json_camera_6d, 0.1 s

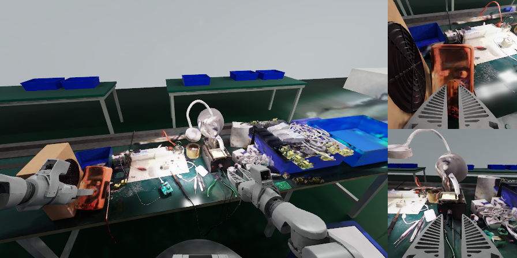R 175 183 674, -24 -16 96, 97 -13 22, 39. L -425 250 621, 4 37 93, 100 2 -5, 22. Base. Camera 614, 0 -86 -50
{"right": {"position": [0.175, 0.183, 0.674], "rotation": [-0.092, -0.977, -0.191, 0.967, -0.133, 0.218], "gripper": 0.039}, "left": {"position": [-0.425, 0.250, 0.621], "rotation": [0.039, -0.929, 0.368, 0.999, 0.023, -0.048], "gripper": 0.022}, "base": [0.000, 0.000, 0.000]}

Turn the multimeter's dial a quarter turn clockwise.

{"right": {"position": [0.175, 0.183, 0.674], "rotation": [-0.091, -0.978, -0.189, 0.967, -0.132, 0.217], "gripper": 0.039}, "left": {"position": [-0.425, 0.250, 0.621], "rotation": [0.038, -0.929, 0.367, 0.999, 0.022, -0.049], "gripper": 0.016}, "base": [0.000, 0.000, 0.000]}
